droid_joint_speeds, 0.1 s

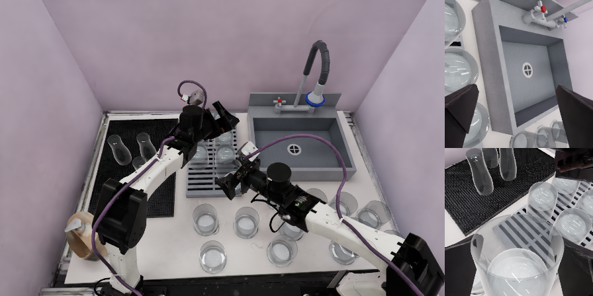R joints 42 81 52 19 -9 0, 316 22 237, 61 77 -17, 78 -63 -2, 77. L joints -24 111 87 6 9 -46, 512 23 225, 80 -52 -31, -18 -68 71, 85. Camera -85 46 934, 57 -1 -82, 0 -100 1

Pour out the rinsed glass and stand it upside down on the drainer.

[-0.27, 0.06, -0.05, 0.22, 0.02, 0.11, 0.59, -0.04, 0.18, 0.25, -0.02, 0.07, -0.39, 0.00]
